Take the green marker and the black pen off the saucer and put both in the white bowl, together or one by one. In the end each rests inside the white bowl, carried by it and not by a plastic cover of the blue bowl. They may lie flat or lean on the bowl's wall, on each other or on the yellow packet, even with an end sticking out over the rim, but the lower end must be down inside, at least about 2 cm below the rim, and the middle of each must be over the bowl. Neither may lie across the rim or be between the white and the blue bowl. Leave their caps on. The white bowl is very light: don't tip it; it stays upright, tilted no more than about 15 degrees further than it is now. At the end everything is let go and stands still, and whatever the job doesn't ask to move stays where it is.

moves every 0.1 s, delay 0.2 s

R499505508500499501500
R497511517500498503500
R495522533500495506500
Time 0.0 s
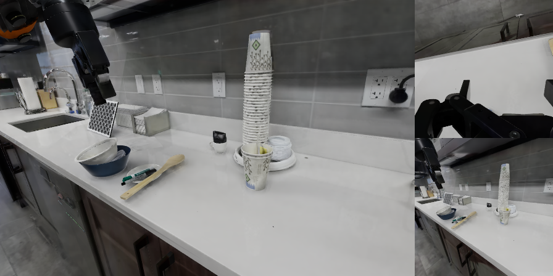C520 R450516352526596489441525577089e334443291

R493530547500493508500
R492539559500492510460
R493544566499491511460
R494548570499490512460
R495550571499490513466
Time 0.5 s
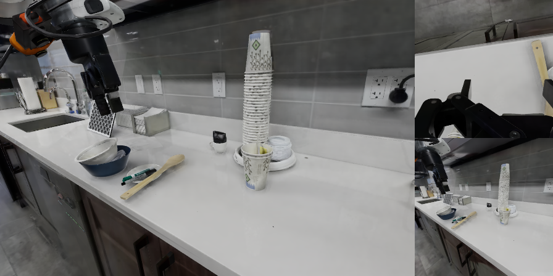C520 R447525364520598490434521572082e342440296

R496553570499490513475
R497554568499490514485
R498556565499489513493
R498558564499489513500
R499553555500490512500
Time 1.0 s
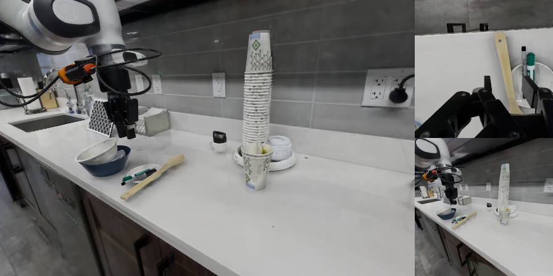C520 R443545387506599490423511563043e361436312

R500547548500491510500
R502533535500494507500
R503521526501496504500
R503508518502498502500
R502501512
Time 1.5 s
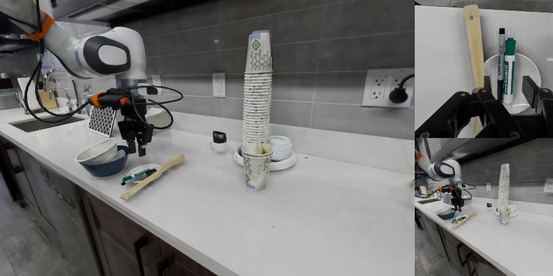C520 R441564403494599488417502555043e376440330

R501497509
R500496507
R500497506
R499497506
R499497505
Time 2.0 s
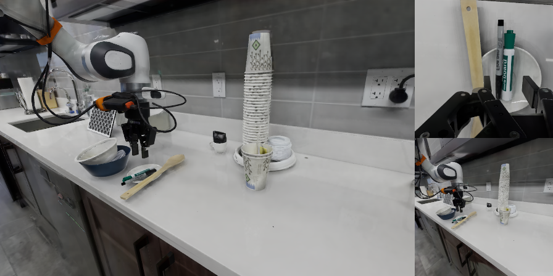C520 R442566405494599488416501555043e379441333

R499498503
hold
hold
hold
hold
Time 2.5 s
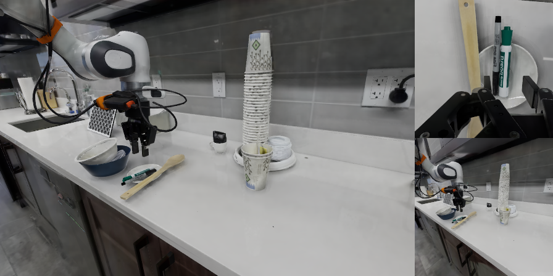C520 R442565406493599490416500554043e379441333

R498506499
R496512499
R494524498
R492534497
R492541495
R492544494499502500500
R494541494
R495536494
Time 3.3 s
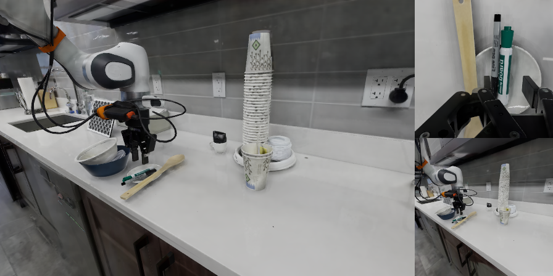C520 R440573406493599491415499553043e381442335

R497526495
R498518496
R499510496
R499505496
R499503496
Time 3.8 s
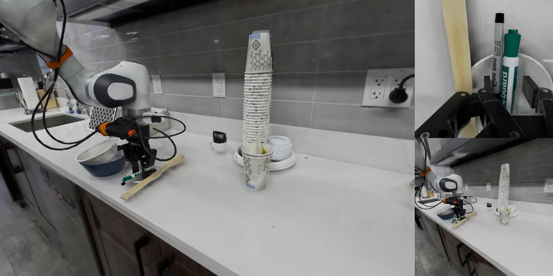C520 R439584406493599490415499553043e385445340

R499502496
R499502496
R499502496
R499501497
R500500497
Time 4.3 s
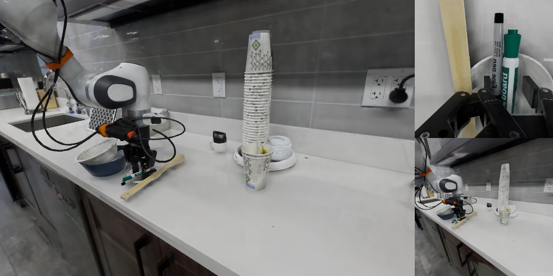C520 R439585405493599490416499555043e385445340

R501500498
hold
hold
hold
hold
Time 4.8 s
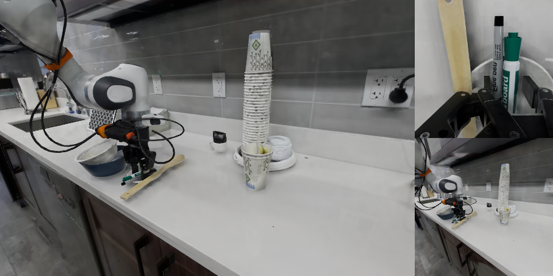C520 R439585405493599490417500555043e385445340

hold
R500499500500500500460
R500499500500500500460
R500499500500500500460
R500499500500500500469
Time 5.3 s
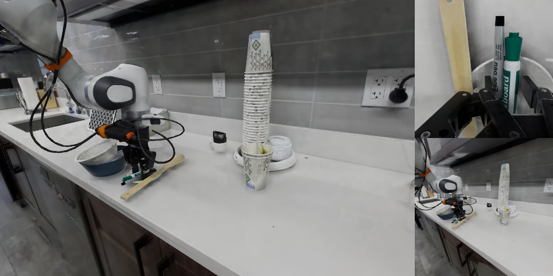C520 R439585405493599490416500555036e385445340

R500499500500500500472
R500499500500500500472
R500499500500500500472
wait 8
R499492499
R499484499
R498468499498496501490
R497455499496493502490
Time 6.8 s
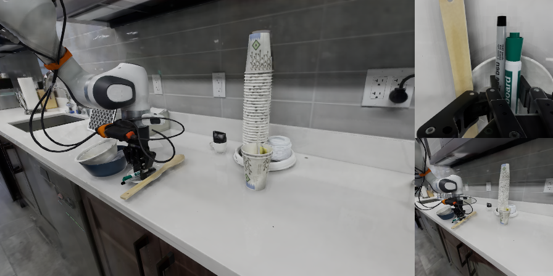C520 R439585405494599490416500555028e384445339

R495438501494487502490
R494426503492482503490
R485422508491479504490
R478423512491478504490
R461438519491477504490
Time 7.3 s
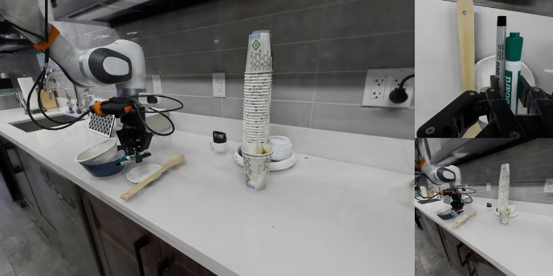C520 R437566404494598483411502545028e378441333

R448453524490477504490
R441475526490478505490
R440490527490479505490
R450501524491482505490
R460506522492484504490
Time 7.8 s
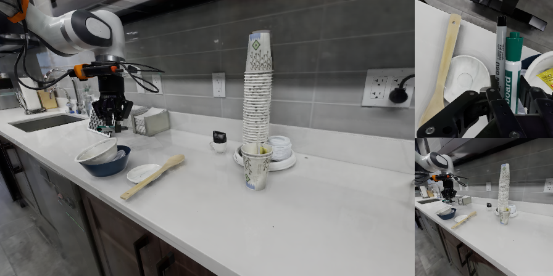C520 R420545411497596471402503521028e371439330

R474508518494489504490
R484508515496493503490
R494505511497496503490
R499503508498498503490
R501501507498498503490
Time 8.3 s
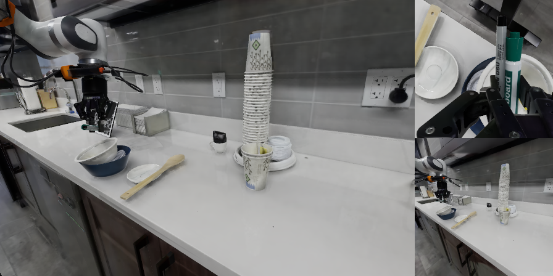C520 R405547416500594465400502506028e369439334

R501500507498498502490
R501500507498498502490
R500501507498498502490
R500501506499499502490
R500502505
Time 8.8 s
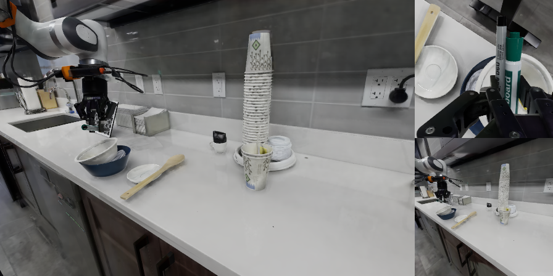C520 R405547417500593464400502506028e370440335

R500501503
hold
hold
R500499498
R500499498
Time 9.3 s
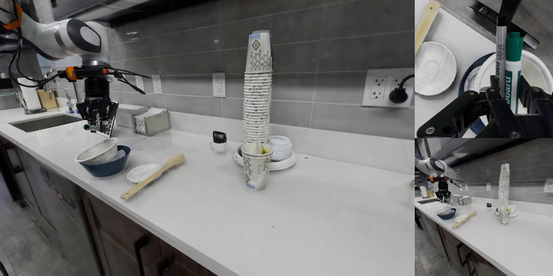C520 R405547419499593463400500505028e371441337

R500499498
R499499498
R499499498
R498499499
R498499499
R494504499
R490510500
R484522500
R479534502
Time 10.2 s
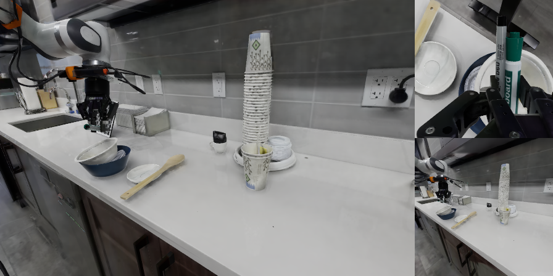C520 R405547419499593463400500504028e371441337

R480546504
R482553505
R488551504
R493547504
R497534504
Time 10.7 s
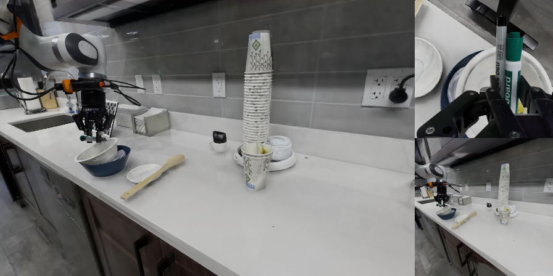C520 R399558418498593463400500503028e372442340

R499524504
R500515504
R501509504
R501507503
R501507503
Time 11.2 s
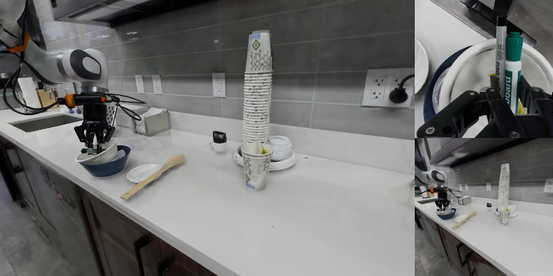C520 R398568418497593462400498504028e374444344

R501507503
R501507503
R501506502
R501505501
R502503501
R502501500
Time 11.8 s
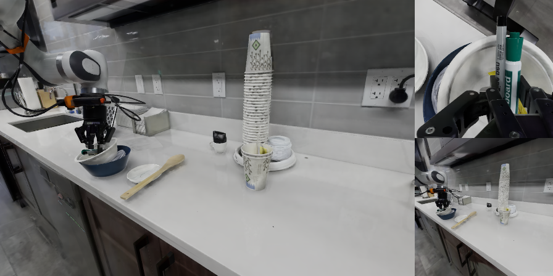C520 R398569419498593463400500505028e374444344

hold
hold
hold
hold
hold
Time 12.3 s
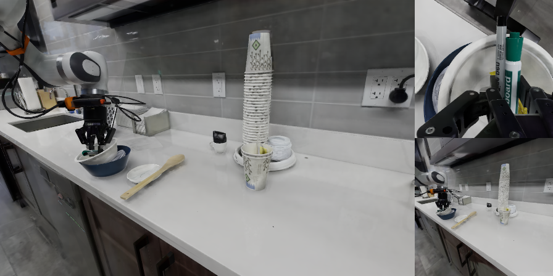C520 R398569419498593463400500505028e374444344

R500499500500499501515
R500499500500499501515
R500499500500499501515
R500499500500499501509
hold
hold
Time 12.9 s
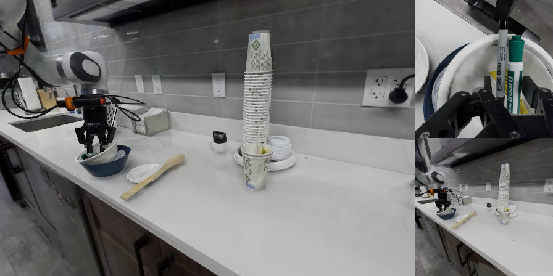C520 R398569419498593463400500505043e374444344

hold
hold
hold
hold
hold
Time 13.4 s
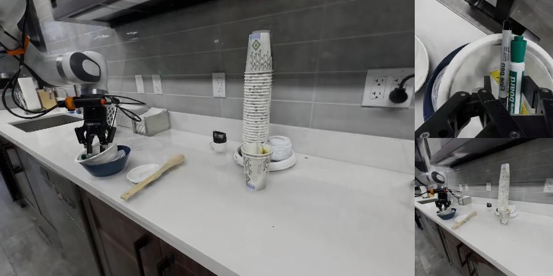C520 R398569419498593463400500504043e374444344

R500490502
R500481504
R499464506
R498449507
R497440509499501501540
R494437510499501501540
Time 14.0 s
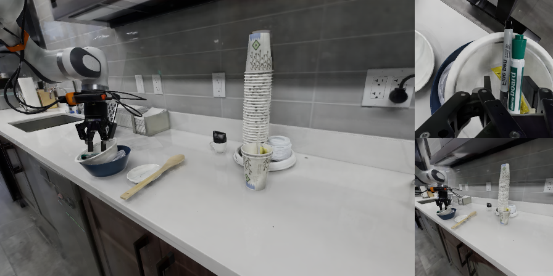C520 R399564421499593464400501504043e373443343

R492447509499501501540
R491458507499501502534
R492476504499500502526
R492489501499500502517
R493498499499500502508
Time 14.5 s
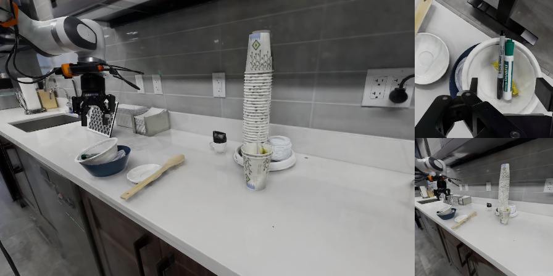C520 R400544424500593464400502504075e371441339

R492500499
R492501498
R492501498
R494501499
R496501499
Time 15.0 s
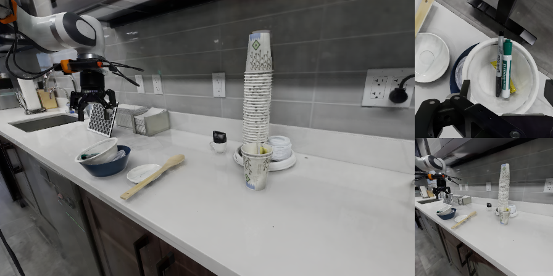C520 R400542425500593464400501504088e370441339

hold
hold
hold
hold
hold
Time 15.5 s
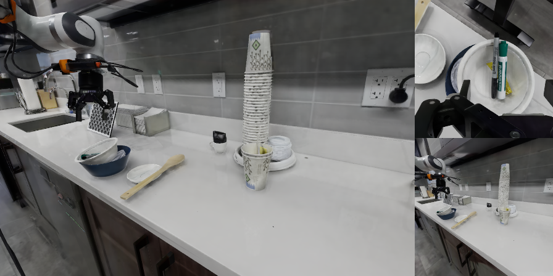C520 R398542424498593464400500504088e370441339

hold
hold
hold
hold
hold
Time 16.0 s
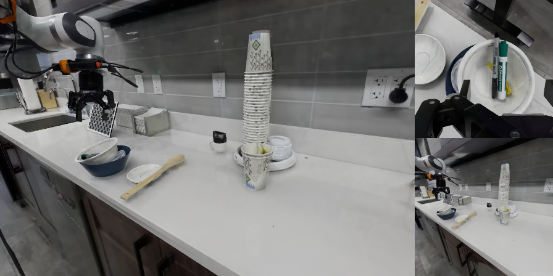C520 R398542424498593464400500504088e370441339

hold
hold
hold
hold
hold
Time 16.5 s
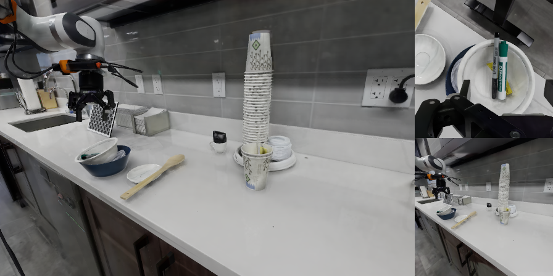C520 R398542424498593464400500504088e370441339

done
